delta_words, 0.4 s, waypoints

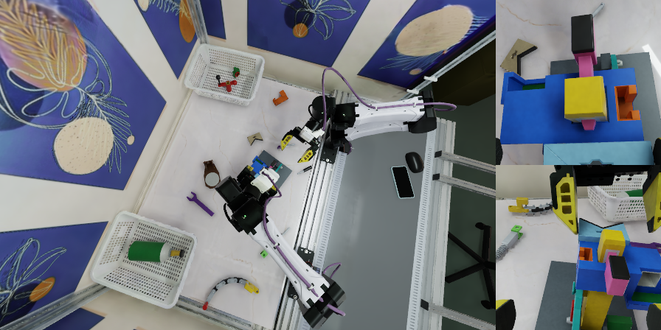R 158 637 190, -61 19 -77, -79 -11 60, 69. L 45 655 106, 35 70 62, 77 17 -62, 84. Camera 847, -1 97 23, 100 1 0

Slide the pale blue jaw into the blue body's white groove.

R right 0 open 1 L left 5 down 5 near 2 tipnear 1 tipright 1 close 1
